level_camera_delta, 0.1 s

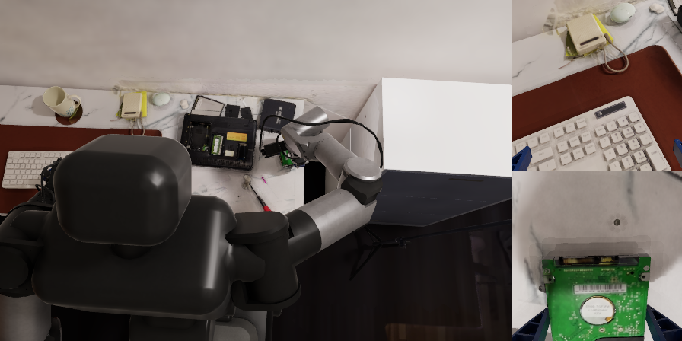R 129 1213 418, -3 100 9, -23 -9 97, 70. L -511 1078 319, 25 58 78, 94 5 -33, 102. Camera 1247, 0 96 28, 100 0 0

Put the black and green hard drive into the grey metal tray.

R500504499500500500488
